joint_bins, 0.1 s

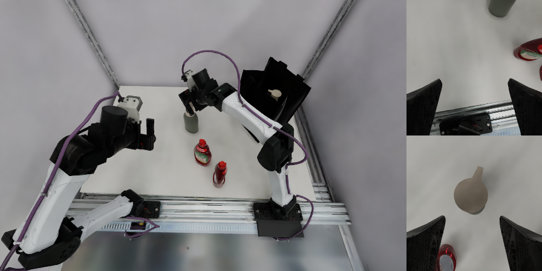R joints 42 121 120 -42 0 0, 417 65 229, 55 50 -67, 67 -75 0, 75. L joints -31 53 80 -68 -17 -13, 199 235 323, 76 -13 -63, -18 -98 -1, 86. Camera -119 11 855, 51 1 -86, 2 -100 0

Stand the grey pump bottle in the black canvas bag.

128 138 140 121 128 129 225 128 128 128 128 128 128 255
